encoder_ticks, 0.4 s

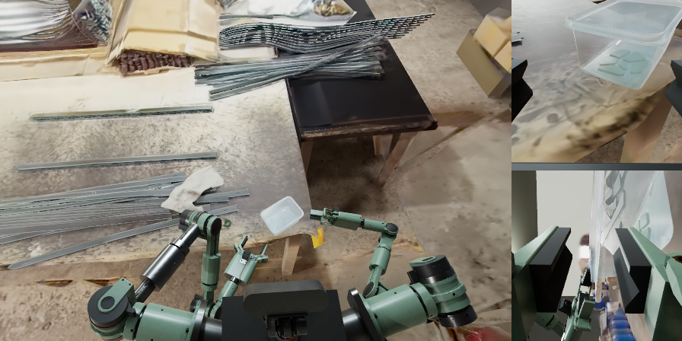R joints 109 -100 -32 -64 70 109 -18, 441 -212 79, 27 96 -1, 0 -1 -100, 27. L joints 11 109 67 -120 -3 122 -165, 338 45 84, 85 -47 -26, -48 -88 0, 75. Camera -117 48 1321, 55 -1 -84, -6 -100 -2
3289,905,1680,1318,2845,3284,1848,27,2169,3289,2809,679,2019,3438,170,75

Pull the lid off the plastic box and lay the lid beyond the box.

3281,917,1646,1329,2872,3262,1850,29,2169,3289,2809,679,2019,3438,170,75
